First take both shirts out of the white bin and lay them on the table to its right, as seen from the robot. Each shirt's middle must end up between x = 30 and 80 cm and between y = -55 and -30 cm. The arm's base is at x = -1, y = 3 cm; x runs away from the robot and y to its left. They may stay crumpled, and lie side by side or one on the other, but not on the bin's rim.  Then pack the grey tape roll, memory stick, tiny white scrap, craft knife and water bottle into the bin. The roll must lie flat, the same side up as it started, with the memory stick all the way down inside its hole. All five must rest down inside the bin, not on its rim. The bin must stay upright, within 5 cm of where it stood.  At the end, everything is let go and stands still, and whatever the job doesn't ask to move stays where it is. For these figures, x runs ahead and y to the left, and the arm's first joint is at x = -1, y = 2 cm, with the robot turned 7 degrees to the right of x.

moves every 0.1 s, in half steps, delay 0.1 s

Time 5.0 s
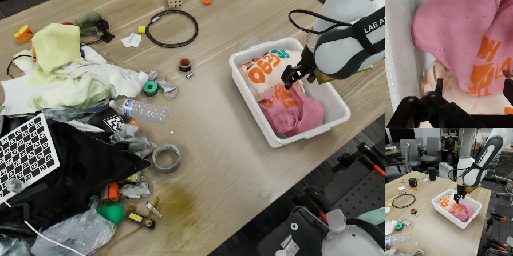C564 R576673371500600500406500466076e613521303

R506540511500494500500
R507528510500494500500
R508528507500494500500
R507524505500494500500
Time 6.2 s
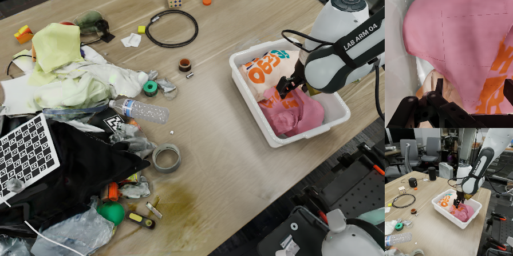C564 R577684371500600500406500466076e608527311

R509504504500494500500
R507500505500494500500
R509500504500494500500
R508500502
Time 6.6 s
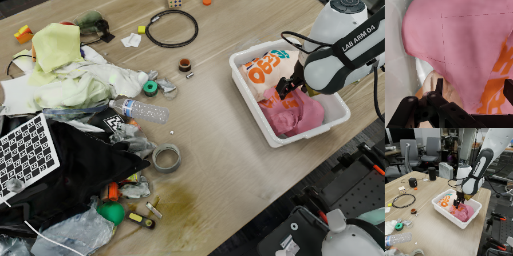C564 R577684371500600500406500465076e608528311

R508500502
R508500502
R505500502
hold
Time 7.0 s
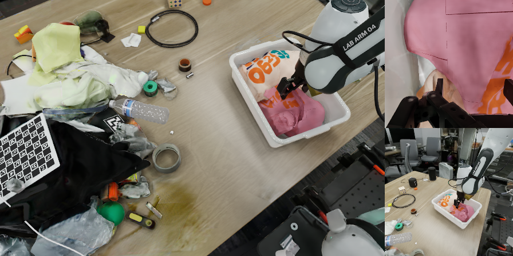C564 R578684372500600500407500464076e608528311

hold
hold
hold
R499500498500500500460
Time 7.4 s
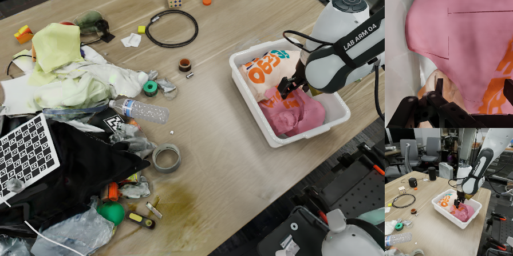C564 R578684372500600500407500463076e608528312

R499500498500500500460
R499500498500500500460
R504502495498500501460
R506504494498500501460
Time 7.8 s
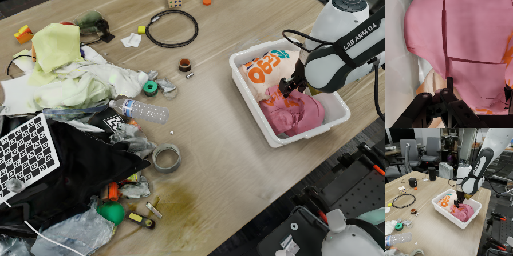C564 R577684373500600501407500463050e609527311

R504504491497500499460
R501506488497500499460
R501506488497500499460
R501506488497502499460
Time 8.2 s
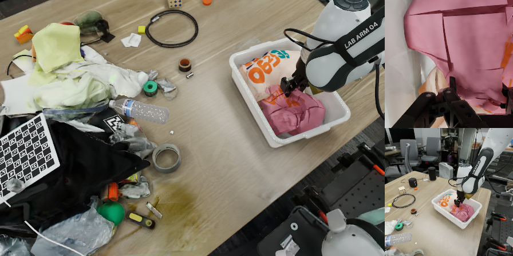C564 R578684373500600501407500463047e609527312

R501506488
R501504488
R501504490
R501504490
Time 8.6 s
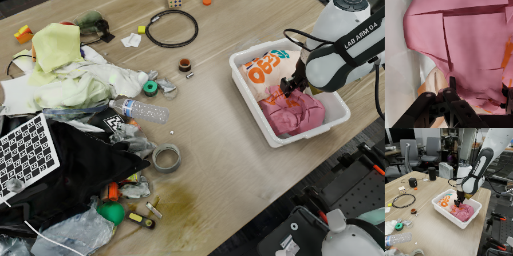C564 R578684373500600501407500463047e609527311

R501504490
R502504492
R502504492
R502504492
R502504492
R502504492
R502504492
R502504492
R503476489
R505450484
R507406480
R509364479
R510330481500500500460
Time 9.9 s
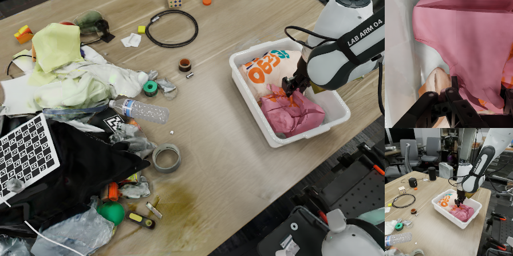C564 R578678371500600499407500463034e611524307

R509358484503500501467
R509352484503500501473
R513350486502500499474
R517336493502500499474
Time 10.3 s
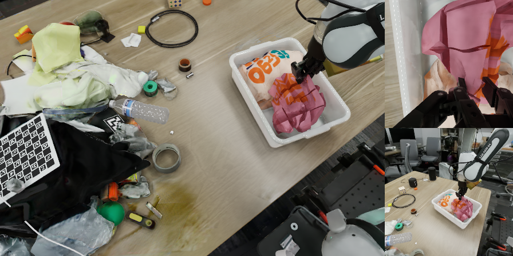C564 R578659370500600499407499463026e619515294

R539338522
R562346548
R580386568
R587424578
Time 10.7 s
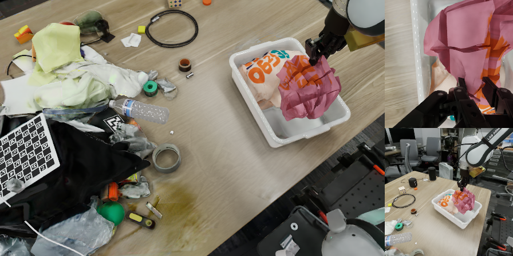C564 R585638375499600499407499464026e626511284

R584454580
R561472563
R557480564
R559484571
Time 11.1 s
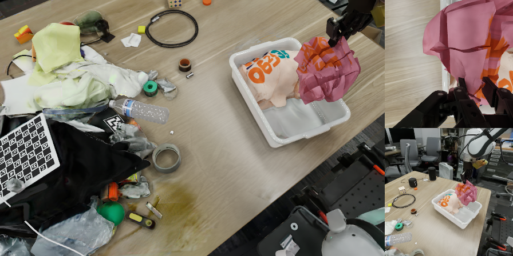C564 R594636382499600500407499464026e627511284

R568484579
R558484569
R559484571
R560482572
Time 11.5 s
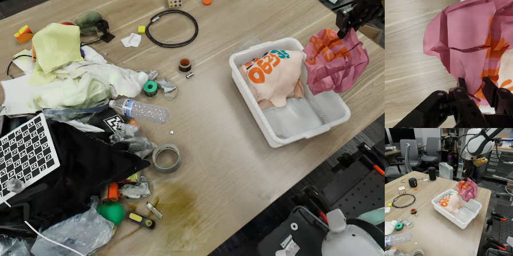C564 R602636390500600500407500463026e627512289

R566482580
R555482568
R559482571
R560482574
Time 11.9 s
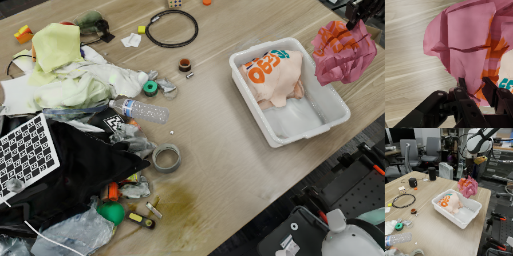C564 R611636399500600500407500463026e627514295

R567482582
R555482568
R559488571
R560492572
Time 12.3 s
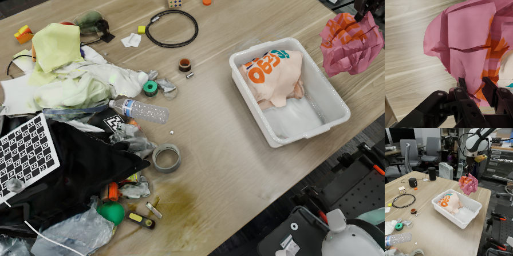C564 R619637407500600500407500463026e627517301

R569494581
R557492567
R554508566
R550524564
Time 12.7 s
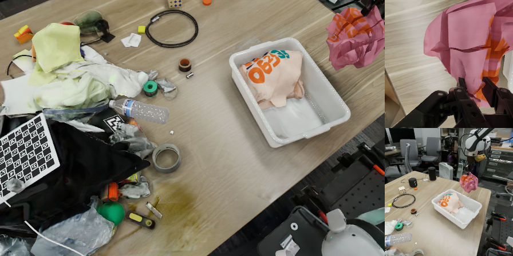C564 R627639415500600500407499463026e628521308

R554536566
R545526558
R537538553
R528550548
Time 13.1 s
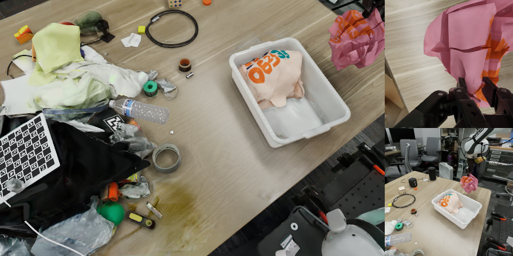C564 R633647420499600498407499463026e628526315

R526562548
R521548543506500499490
R519552540506500499490
R515556537506500499490
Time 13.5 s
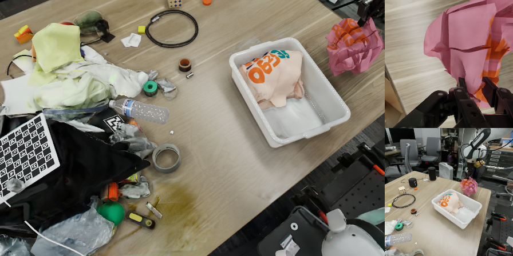C564 R635658422500600497407499464026e628531321

R513564536506500499490
R512548535506500499490
R512546535507498501490
R511540537507498501490
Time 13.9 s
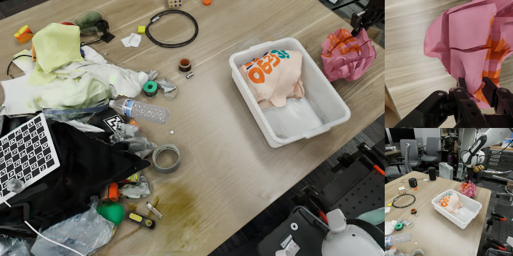C564 R636669422500600497407499464026e627537326

R513534536507498501490
R512528535506500499490
R509522534506500499490
R508510532508500498490
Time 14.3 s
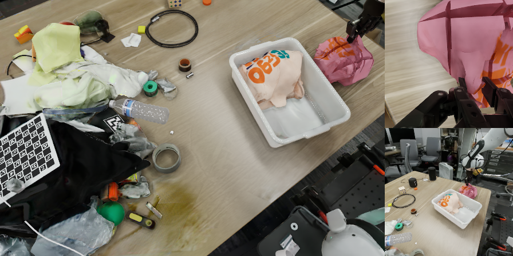C564 R637676423500600496407498464026e628541330

R508506532509500500490
R509504529507500501490
R508506527507500501490
R510510527506498499490
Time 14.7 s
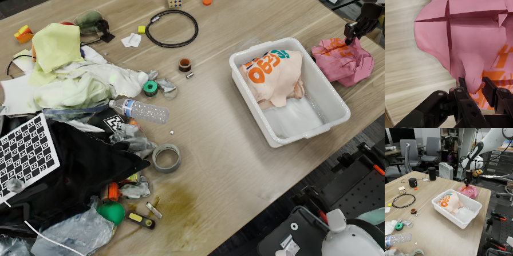C564 R637679424500600497407499464026e628543331

R510514527506498499490
R509514525
R508512523
R508510523
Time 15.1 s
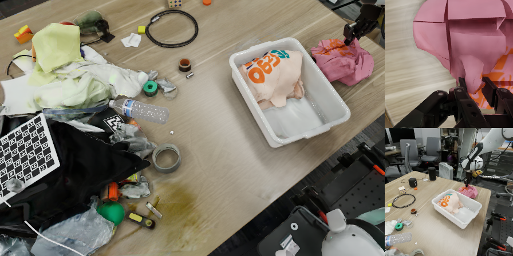C564 R637680425500600498407499464026e628543332

R509508520
R509506520
R509506520
R509506520
R509506520
R509506520
R509506520504500500540
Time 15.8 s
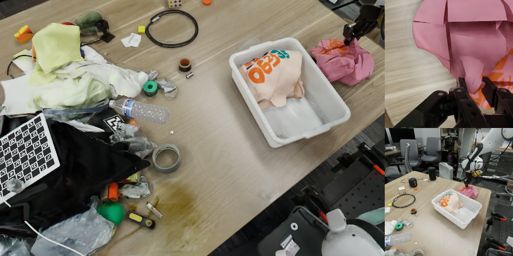C564 R637680425500600498407499464026e628544332

R509506520504500500540
R509506520504500500540
R508500523506498499540
R505490522506498499536
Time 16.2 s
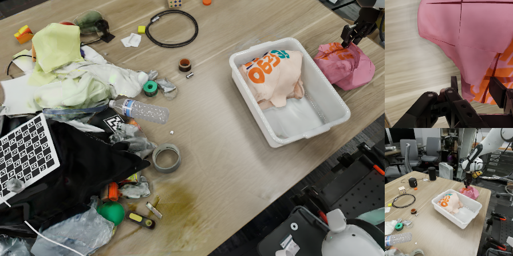C564 R638683425500600498407499464053e628545333

R502486517504498500527
R500486509502500499517
R499490503500500500508
R500494496
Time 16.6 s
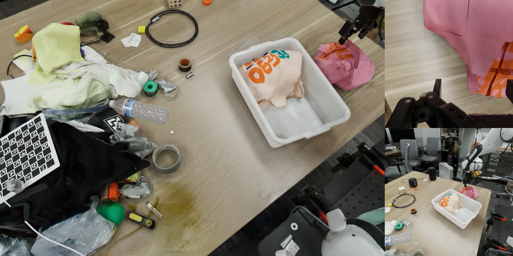C564 R638681428500600501407500463080e628546333

R501496493
R501496493
R501498493
R501498493
R501498493
R501498493
R498464488
R496430484
R477392474
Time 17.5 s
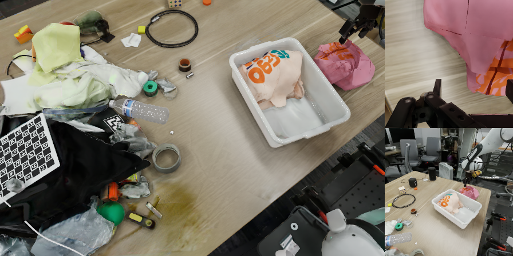C564 R638679428499600500407499463080e628543331

R460368460
R438388449
R424416443
R420446441499504494500
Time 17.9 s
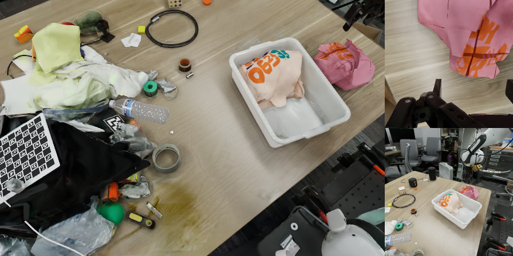C564 R629661425497600501408497462080e627535324

R445474453499506494500
R445488457499506494500
R443496462499506494500
R430498463501506493500
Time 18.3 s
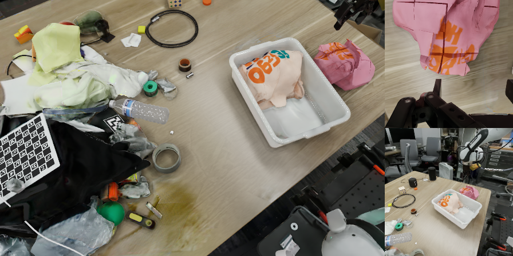C564 R619658419497600499407497462080e624529319

R444498471501504493500
R437498472503504494500
R433496473503506494500
R425498470504506495500
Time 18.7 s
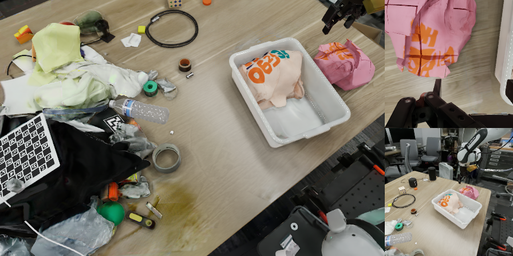C564 R606658414498600497407497463080e620528316

R440498478504504495500
R438498477506504494500
R433498477506506494500
R422498474507506496500
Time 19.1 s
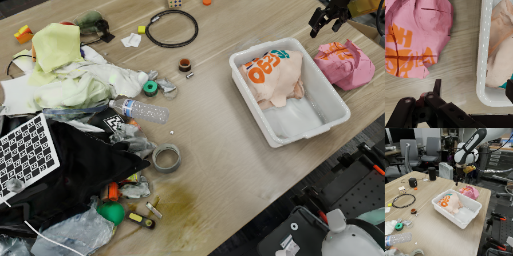C564 R597658411498600497407497463080e617527315

R438498481507504496500
R437498480507504496500
R434498479507506496500
R423500476507506496500
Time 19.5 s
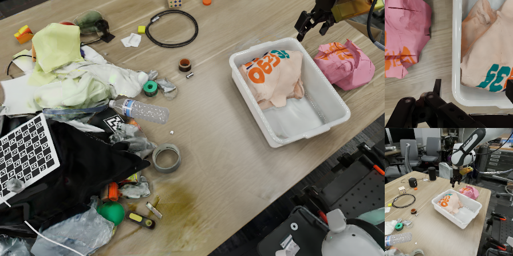C564 R586658407498600497407497463080e614527313

R438500481507504496500
R435502481507504496500
R432502480507506496500
R424504477507506496500
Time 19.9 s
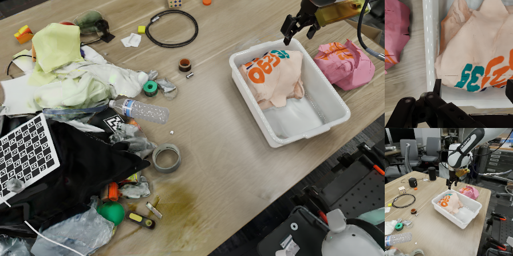C564 R575658403498600497407497463080e611527311

R439504483507504496500
R442506486507504496500
R449508489507506496500
R452510492507506496500
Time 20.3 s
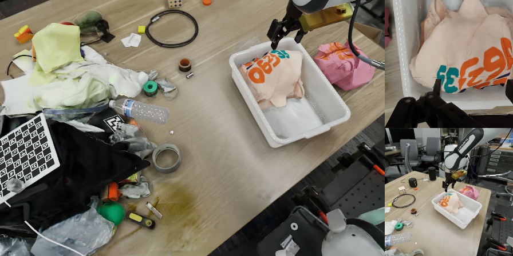C564 R565658398499600497407498463080e608527310

R456512494507504496500
R461512499507504496500
R472512504507504496500
R476514506508504498500
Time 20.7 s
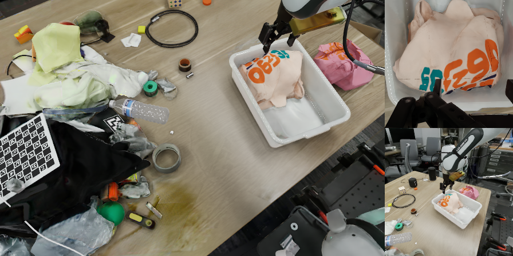C564 R559658395499600497407498463080e606527309

R477516508508504498500
R477516508505506497500
R478518505505506497500
R476516506505504497500
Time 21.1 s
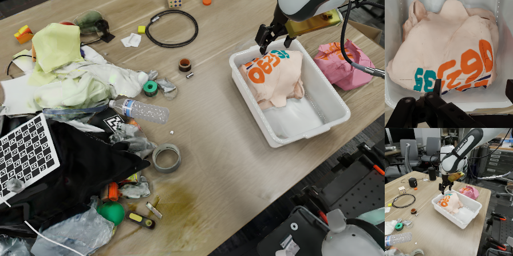C564 R557658394499600497407498464080e606527309

R477516508507504496500
R481514510507504496500
R485514515508504498500
R489512517508504498500
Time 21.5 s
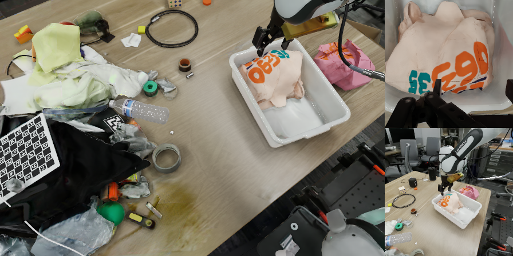C564 R555659393499600497407498464080e605527309

R492512518508504498500
R492512515505504497500
R492512515505504497500
R491512514505504497500
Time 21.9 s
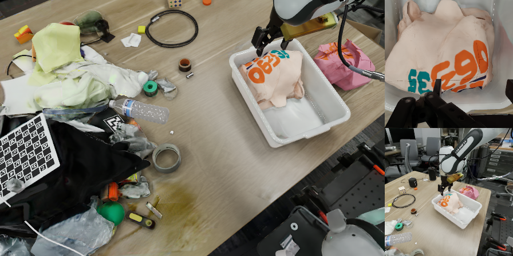C564 R555659394499600498407499464080e604527309

R493508513
R496504509
R501500506
R505498504
